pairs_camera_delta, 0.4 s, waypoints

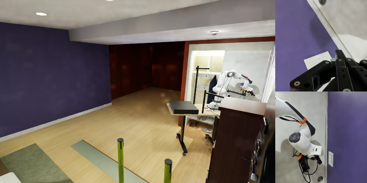R 2162 73 2618, 77 61 17, 36 -64 68, 0. Camera 1067, 0 -96 -26

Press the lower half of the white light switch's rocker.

position x=+26 y=+4 z=-8 rotation rx=-0.1 ry=+4.5 rz=-2.9
